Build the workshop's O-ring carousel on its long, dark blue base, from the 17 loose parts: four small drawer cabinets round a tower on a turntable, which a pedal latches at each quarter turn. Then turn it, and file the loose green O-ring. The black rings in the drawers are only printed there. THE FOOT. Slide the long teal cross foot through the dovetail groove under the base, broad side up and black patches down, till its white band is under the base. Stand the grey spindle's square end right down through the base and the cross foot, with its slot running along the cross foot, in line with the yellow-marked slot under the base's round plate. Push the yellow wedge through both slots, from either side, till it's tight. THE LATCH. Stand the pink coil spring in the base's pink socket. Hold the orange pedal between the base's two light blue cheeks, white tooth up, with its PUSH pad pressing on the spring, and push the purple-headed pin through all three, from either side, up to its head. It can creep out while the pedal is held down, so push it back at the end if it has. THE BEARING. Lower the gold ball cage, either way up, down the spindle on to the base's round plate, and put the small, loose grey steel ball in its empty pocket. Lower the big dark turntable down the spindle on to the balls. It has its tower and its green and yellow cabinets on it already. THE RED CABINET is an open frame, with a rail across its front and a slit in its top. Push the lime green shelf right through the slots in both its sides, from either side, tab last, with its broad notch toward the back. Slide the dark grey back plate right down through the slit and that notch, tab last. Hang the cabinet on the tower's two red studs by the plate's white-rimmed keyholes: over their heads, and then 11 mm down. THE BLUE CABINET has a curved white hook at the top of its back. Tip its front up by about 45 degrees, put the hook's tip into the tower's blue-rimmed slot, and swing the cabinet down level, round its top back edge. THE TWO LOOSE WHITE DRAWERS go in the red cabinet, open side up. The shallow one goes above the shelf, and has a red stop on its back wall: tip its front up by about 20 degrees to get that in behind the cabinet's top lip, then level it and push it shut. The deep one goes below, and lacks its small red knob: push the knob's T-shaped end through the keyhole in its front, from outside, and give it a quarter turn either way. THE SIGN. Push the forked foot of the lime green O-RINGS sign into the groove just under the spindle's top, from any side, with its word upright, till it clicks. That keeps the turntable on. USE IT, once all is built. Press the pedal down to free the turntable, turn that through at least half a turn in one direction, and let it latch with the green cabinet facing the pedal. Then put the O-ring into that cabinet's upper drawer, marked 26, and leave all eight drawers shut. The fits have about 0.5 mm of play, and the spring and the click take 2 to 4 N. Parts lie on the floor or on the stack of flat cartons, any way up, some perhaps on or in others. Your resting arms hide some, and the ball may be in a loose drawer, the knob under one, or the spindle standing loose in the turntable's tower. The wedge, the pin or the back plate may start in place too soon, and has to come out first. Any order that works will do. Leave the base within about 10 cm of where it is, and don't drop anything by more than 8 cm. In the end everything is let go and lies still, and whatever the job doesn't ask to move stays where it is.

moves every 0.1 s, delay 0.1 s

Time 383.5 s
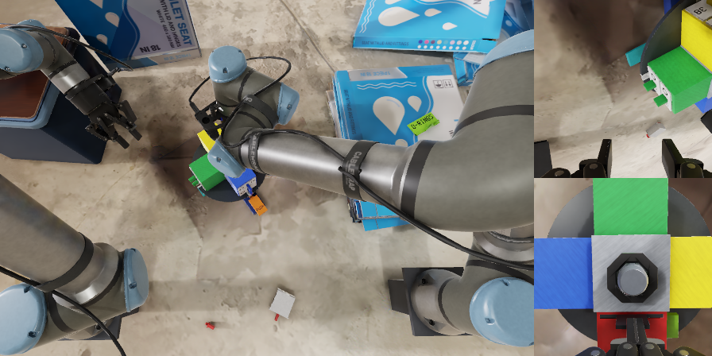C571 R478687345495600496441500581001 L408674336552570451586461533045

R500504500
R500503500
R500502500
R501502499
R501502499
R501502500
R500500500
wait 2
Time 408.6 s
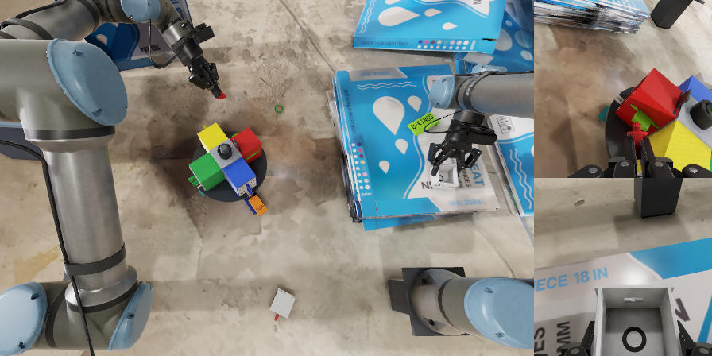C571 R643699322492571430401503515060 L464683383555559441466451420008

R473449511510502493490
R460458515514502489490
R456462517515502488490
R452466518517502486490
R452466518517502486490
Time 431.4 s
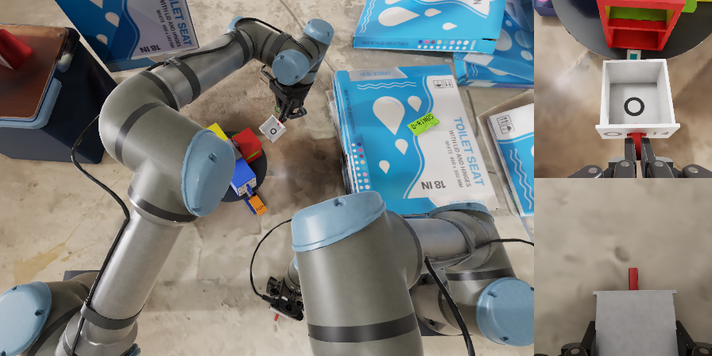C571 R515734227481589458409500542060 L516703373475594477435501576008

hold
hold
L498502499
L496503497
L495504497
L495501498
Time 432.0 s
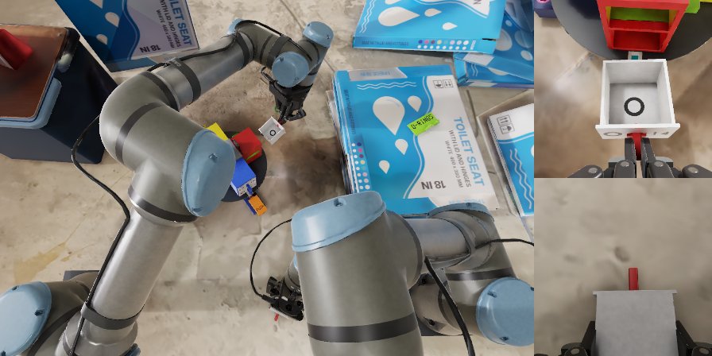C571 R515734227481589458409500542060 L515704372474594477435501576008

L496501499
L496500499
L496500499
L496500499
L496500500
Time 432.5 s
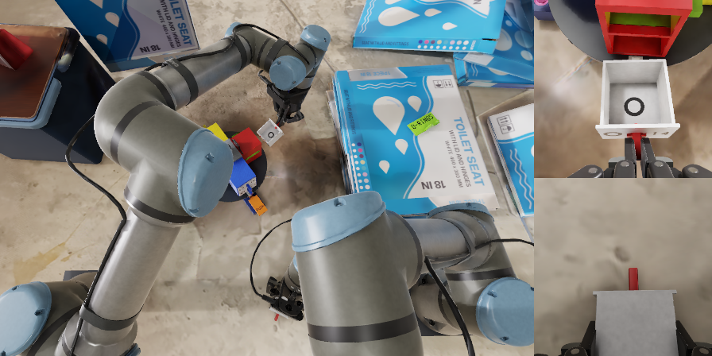C571 R515734227481589458409500542060 L513705371474594477435501576008

L497500500
L497500500
L498500500
L497499500
L497499500
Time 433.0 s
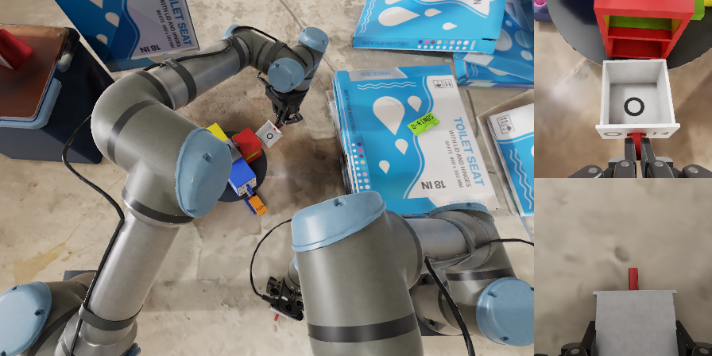C571 R515734227481589458409500542060 L513706370474594477435501576008

L497499500
L498500501
L497500501
L497500500
L497500500
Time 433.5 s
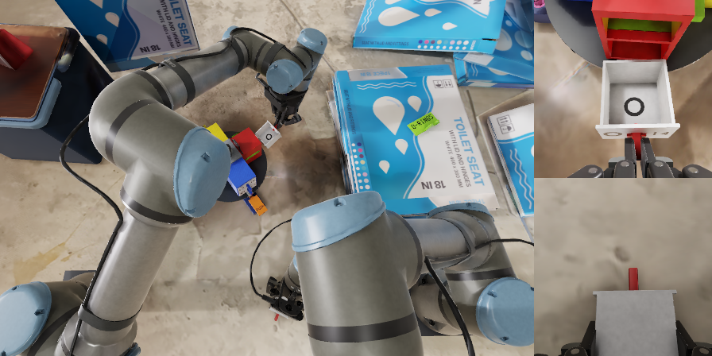C571 R515734227481589458409500542060 L512707370474594477435501576008

L498499500
L498499500
L498499500
L498499501
L499498502
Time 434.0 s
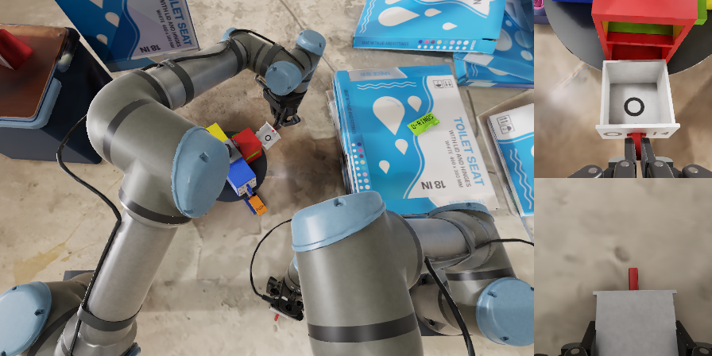C571 R515734227481589458409500542060 L511707369474594477435501576008

L499498502
L499498502
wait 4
L499500499
L499500498
L498500498499500501492
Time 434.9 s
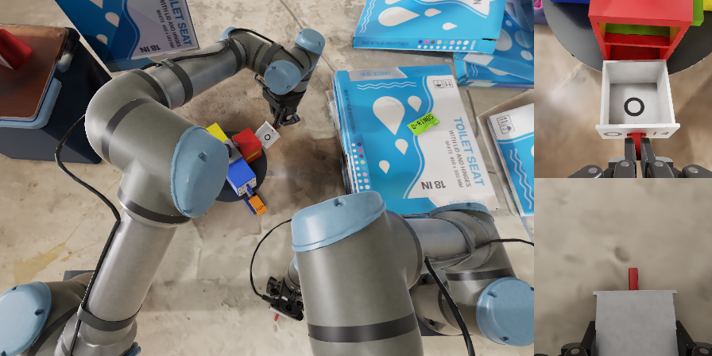C571 R515734227481589458409500542060 L511707370474594477435501576008

L498500498
L498501498
L498502497499500501492
L498501498
hold
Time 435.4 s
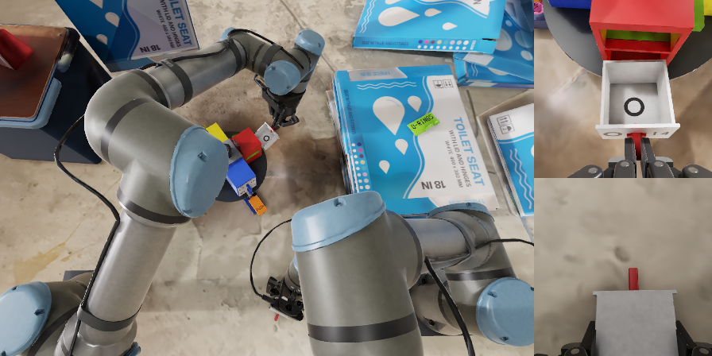C571 R515734227481589458409500542060 L510707369473593476435501576008

L499502498
L499500499
L498500499
L498500499
L497500499
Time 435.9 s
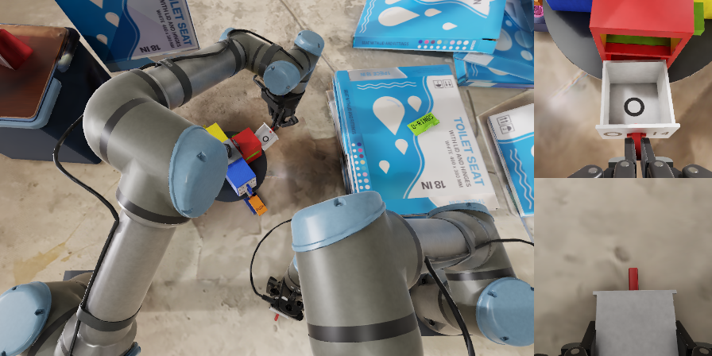C571 R515734227481589458409500542060 L509707368473593476435501576008

L497500500
L497500501
L498501502
L498501500
L498500499
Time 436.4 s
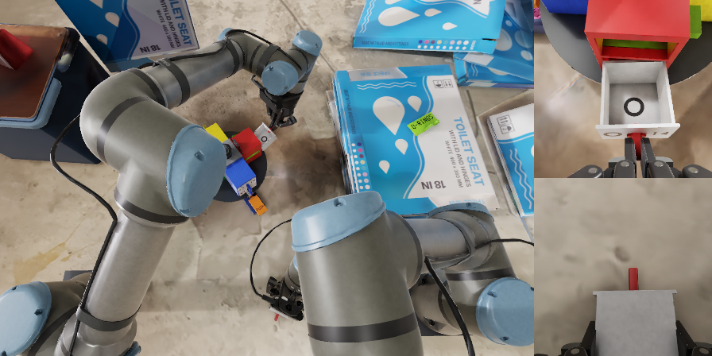C571 R515734227481589458409500542060 L508707368473593476435501576008

L498500498
L498500499
L499501498499501501492
L500501498
L502501497499503501492
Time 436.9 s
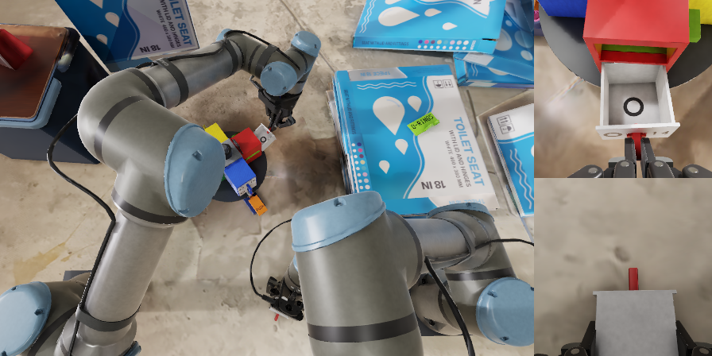C571 R515734227481589458409500542060 L507707368473593475435501576008

L502502496499503501492
L502503496499504501492
L502503497499503501492
L502502497
L501502497499502501492
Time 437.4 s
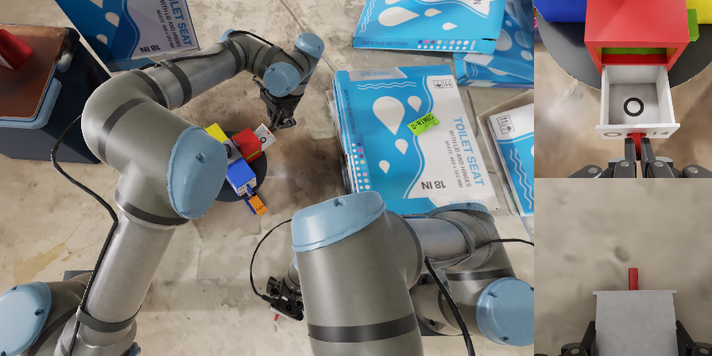C571 R515734227481589458409500542060 L507707367470592476438501579008

L501502497499503501492
L502503496499503501492
L502503497498502502492
L501504498498501504492
L500504499498501504492
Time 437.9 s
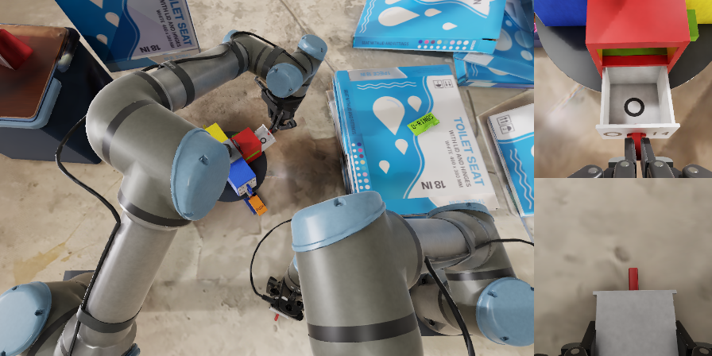C571 R515734227481589458409500542060 L508707366467591475441501581008

L500504498498500503492
L501504498497500503492
L501504498498500503492
L501504499498500503492
L500504498498500503492
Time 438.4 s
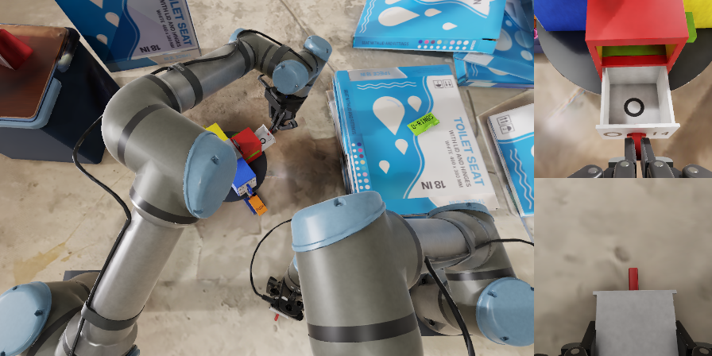C571 R515734227481589458409500542060 L507708366463589472441501581008

L501504499497500503492
L500504498498500503492
L500504498498500503492
L499504497498500503492
L500504498
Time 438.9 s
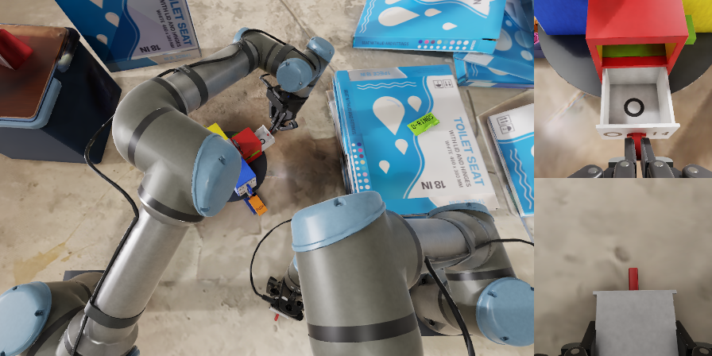C571 R515734227481589458409500542060 L507709366459586469441501581008

L500504498498500502492
L500504498498500503492
L500504498498500503492
L500503498
L500503498498500502492
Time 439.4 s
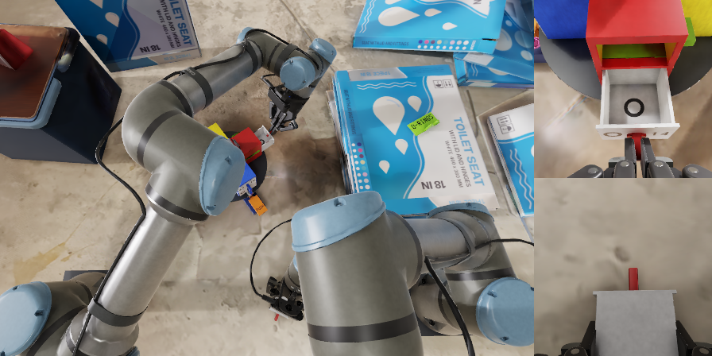C571 R515734227481589458409500542060 L507710365456584467441501581008

L500504498498500503492
L500505498498500503492
L500503498
L500502498
hold
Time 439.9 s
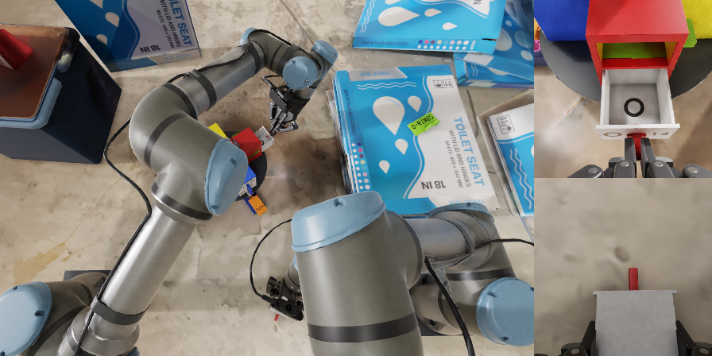C571 R515734227481589458409500542060 L506711365454582465441501581008

hold
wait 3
L499500499
L498500499
L497500499
L498498500
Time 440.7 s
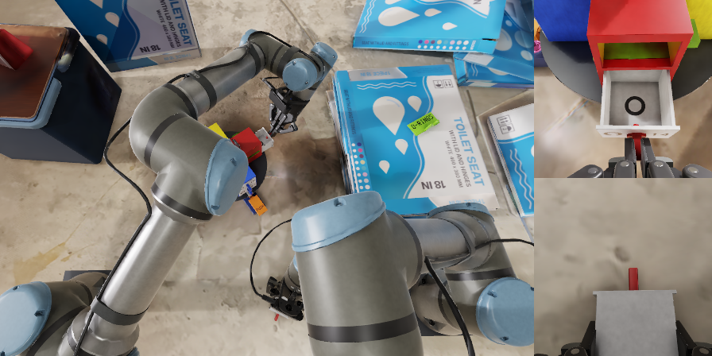C571 R515734227481589458409500542060 L506712364454581465441501581008

L498498500
L497498500
L497498500
L497498500
L497498500
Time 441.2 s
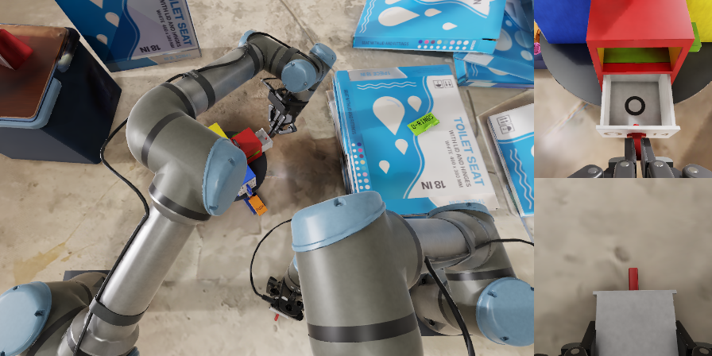C571 R515734227481589458409500542060 L505712363454581465441501581008

L497498500
L497498500
L497498500
L497498500
L497498500
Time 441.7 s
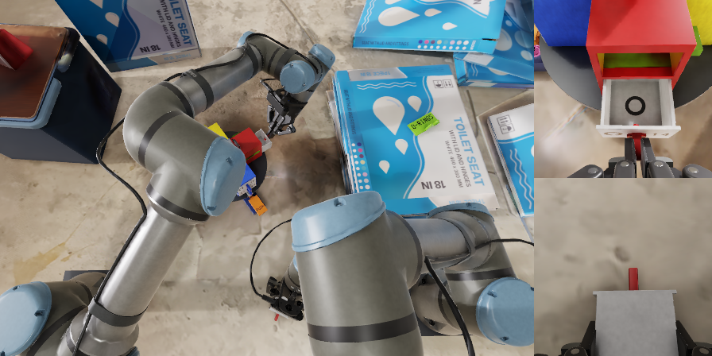C571 R515734227481589458409500542060 L504712362454581465441501581008

L497498501
L497498500
L497498500
L497498500
L497498500
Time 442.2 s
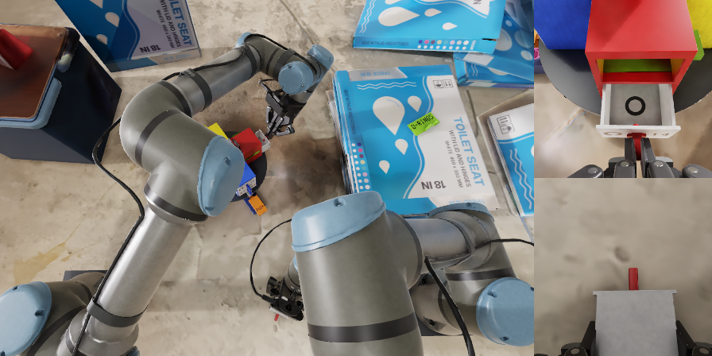C571 R515734227481589458409500542060 L503712362454581465441501581008

L497498500
L497498500
L497499501
L497499501
L497498500
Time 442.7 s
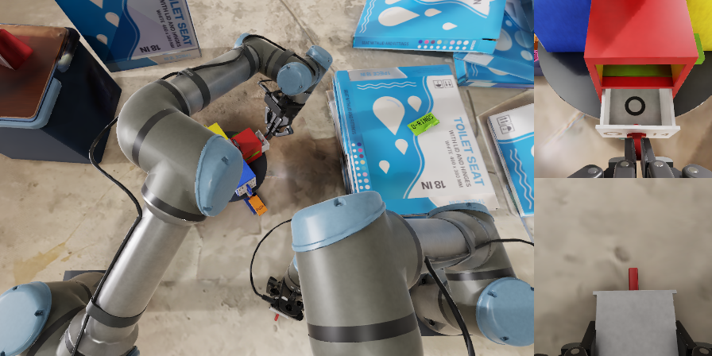C571 R515734227481589458409500542060 L502712361454582465441501581008

L497498500
L497498500
L497499500
L497498500
L497498500
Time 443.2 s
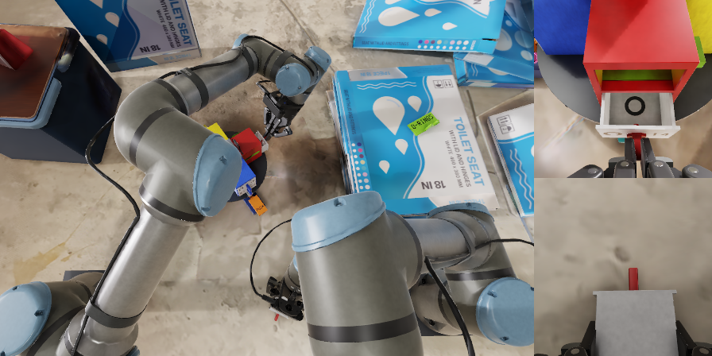C571 R515734227481589458409500542060 L501712360454582465441501581008

L497498500
L497499500
L497499500
L497499500
L496498499
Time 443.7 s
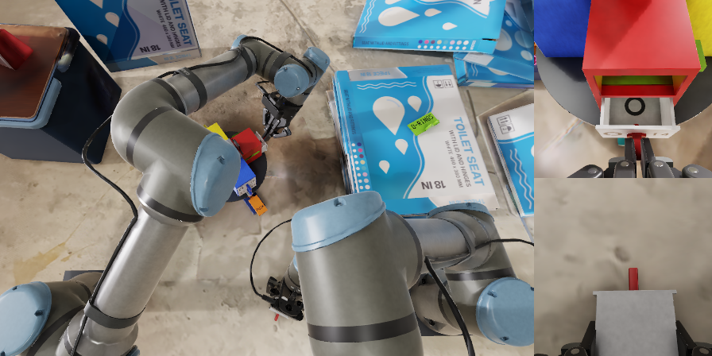C571 R515734227481589458409500542060 L501712360454582465441501581008

L497498500
L497498500
L497499500
L496499500
L497499500
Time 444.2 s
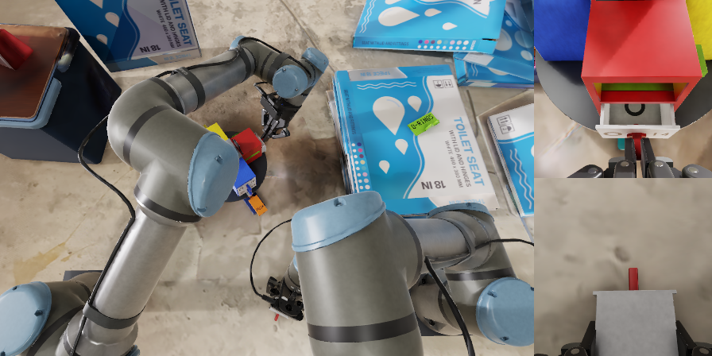C571 R515734227481589458409500542060 L499712359454582465441501581008

L497499500
L497498499
L496498499
L497499500
L497499500
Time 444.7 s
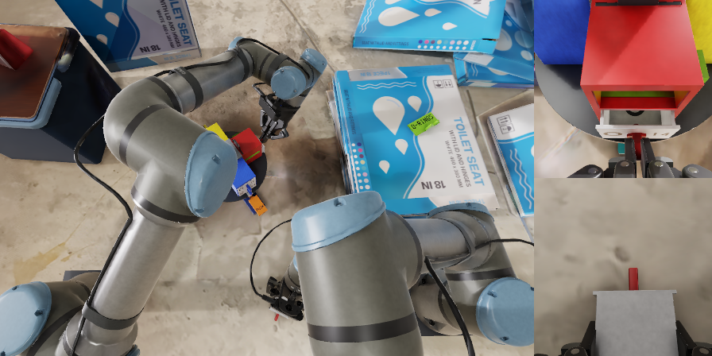C571 R515734227481589458409500542060 L498712358454582465441501581008

L497499500
L497499500
L497499500
L497499500499499500492
L500500500500500500492
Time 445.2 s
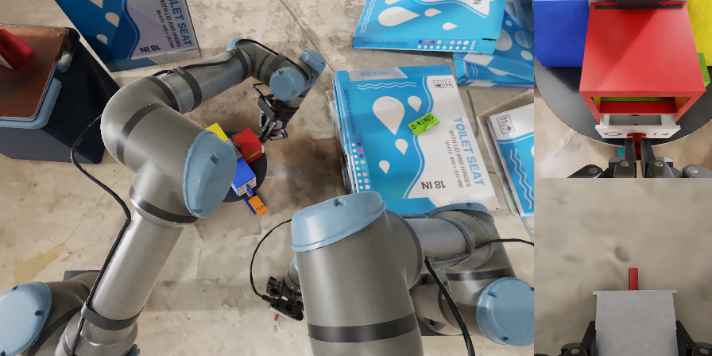C571 R515734227481589458409500542060 L497712358454581465441501581008

L500500500
hold
hold
hold
hold
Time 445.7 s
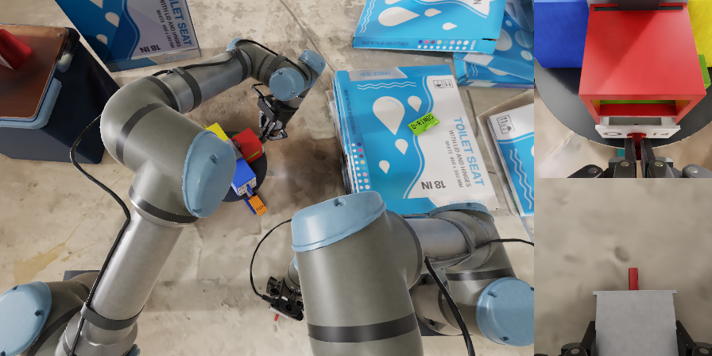C571 R515734227481589458409500542060 L497712358454582465441501581008

L499498500
L499497500
L499498500
L499498500
L498498499
L497498499
L498498500
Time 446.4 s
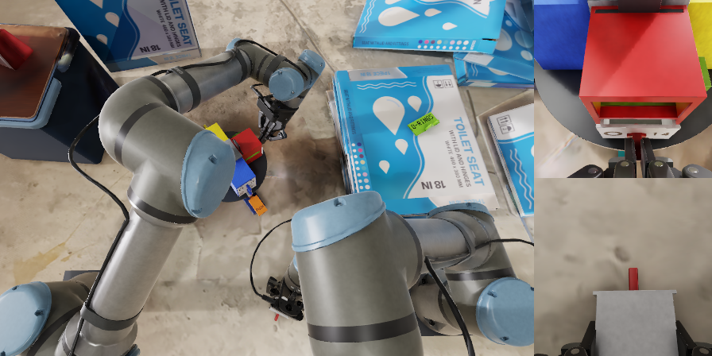C571 R515734227481589458409500542060 L497711357454581465441501581008

L498498500
L497499500
L497499500
L497498501
L498498500
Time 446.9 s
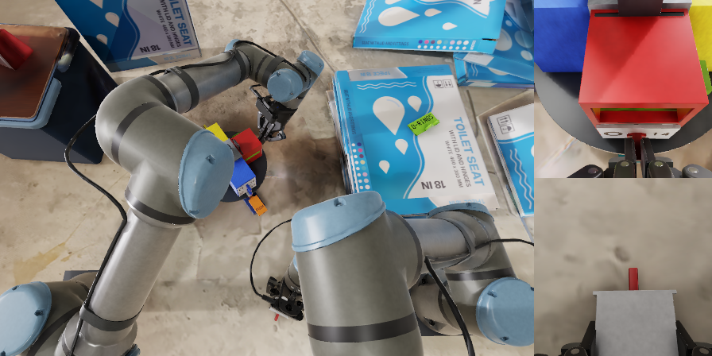C571 R515734227481589458409500542060 L496711356454582465441501581008

L498499500
L499499501
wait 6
R500477500
R500454500
R499437500503498505490
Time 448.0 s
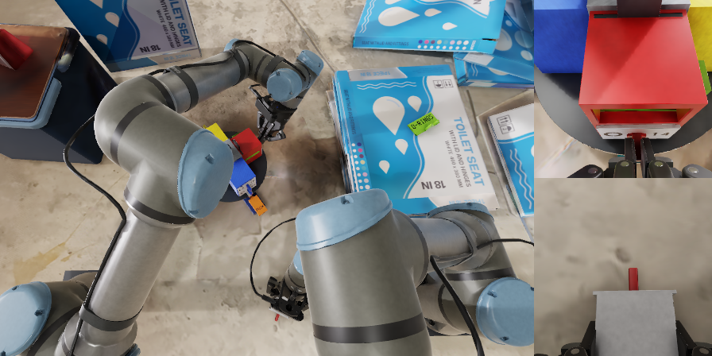C571 R515730227482589459409501542060 L496711357454582465441501581008

R499438500505496509490
R500461500504496507490
R499483500501498503490
hold
hold
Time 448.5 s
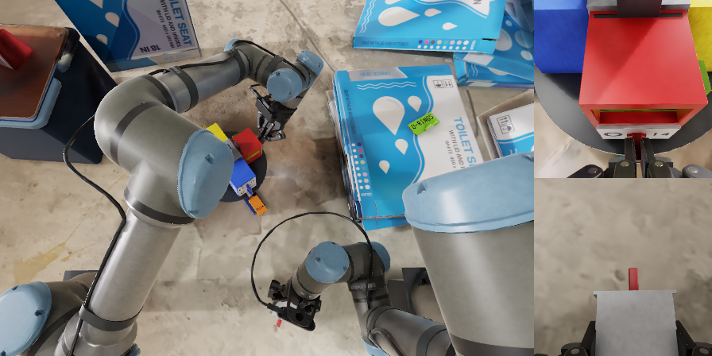C571 R515712227476589461408492538060 L496711357454582465441501581008

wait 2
R498500501501500501490
R492500504503498504490
R483499509506495509490
R473497513509491515490
R466495518513489519490
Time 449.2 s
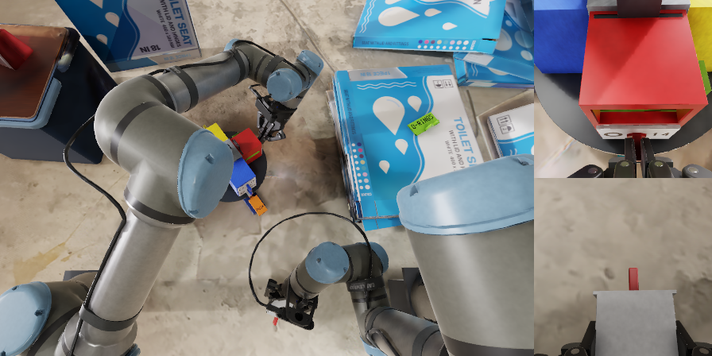C571 R511711229471589464407483534060 L496711357454582465441501581008

R460492522516488523490
R456488526519488525490
R453482529522488527490
R453476532526489528490
R456471535529490528490
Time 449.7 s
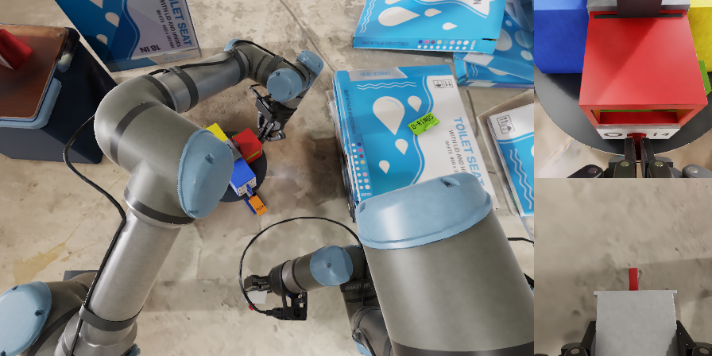C571 R491705240443580481418443506060 L496711357454582465441501581008

R460466537530492528490
R467462540531494526490
R475459541532497525490
R484458543532501523490
R492458542531504521490
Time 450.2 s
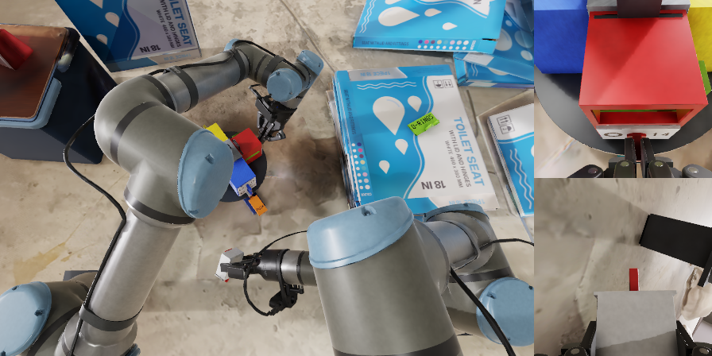C571 R475688258414551507450421464060 L496711357454582465441501581008

R501461542529507518490
R509464540527509516490
R516469538525510513490
R520474535522511511490
R522480531518511508490
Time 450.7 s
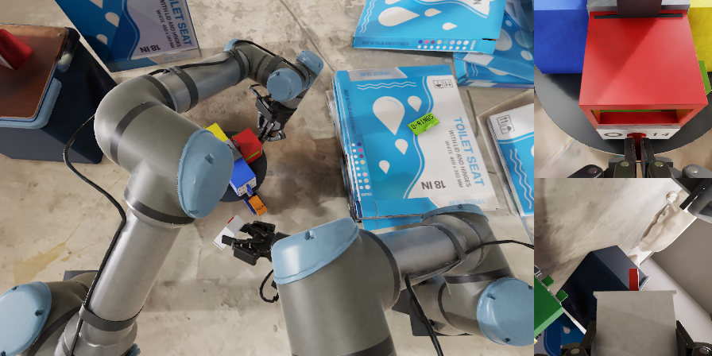C571 R479670278408515536464434434060 L496711357454582465441501581008

R522485527514510507490
R520489522511509505490
R516493516508507504490
R510496510504504502490
R504499503
